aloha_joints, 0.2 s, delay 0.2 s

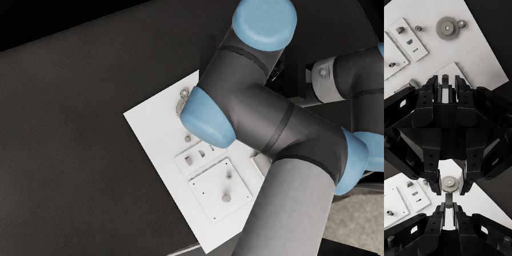R joints -205 -88 132 -131 -48 -94, 476 -141 135, 25 63 -74, 93 -37 0, 11. L joints -229 -71 96 -115 -90 -117, 491 -110 161, 0 0 -100, 93 -37 0, 28. Camera 317 44 833, 19 -7 -98, -32 -95 0
[-3.994, -1.240, 1.671, -1.999, -1.577, -2.048, 0.33, -3.579, -1.543, 2.309, -2.283, -0.838, -1.645, 0.13]

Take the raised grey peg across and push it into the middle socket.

[-3.994, -1.223, 1.710, -2.054, -1.577, -2.048, 0.33, -3.579, -1.543, 2.309, -2.283, -0.838, -1.646, 0.00]
